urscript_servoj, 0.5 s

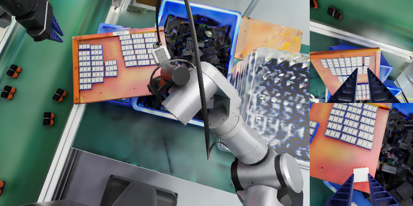R joints -62 -30 37 -104 -48 90 -64, 455 1 191, 41 34 -85, 63 -78 0, 31. L joints -81 64 -48 -52 88 99 -27, 484 351 256, 2 -8 -100, 95 32 0, 22. Camera 213 -37 820, 24 6 -97, 26 -97 0
servoj([-1.0835, -0.5264, 0.6422, -1.8131, -0.8350, 1.5731, -1.1189]) # right
rq_move(177) # right
servoj([-1.4187, 1.1227, -0.8386, -0.9079, 1.5428, 1.7329, -0.4783]) # left
rq_move(200) # left

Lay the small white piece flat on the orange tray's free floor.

servoj([-1.1087, -0.4925, 0.7089, -1.7128, -0.8088, 1.5177, -1.1012]) # right
rq_move(255) # right
rq_move(201) # left
